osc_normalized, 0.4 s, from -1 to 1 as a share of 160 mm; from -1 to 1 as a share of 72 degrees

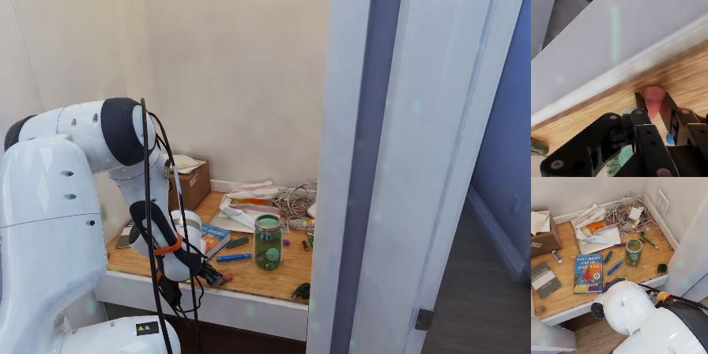R 504 243 17, 60 -23 -77, 36 93 0, 20. Camera -78 -345 761, 74 52 -43, 58 -82 0

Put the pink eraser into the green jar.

[0.023, -0.020, 0.285, -0.004, 0.028, 0.021, 0.99]
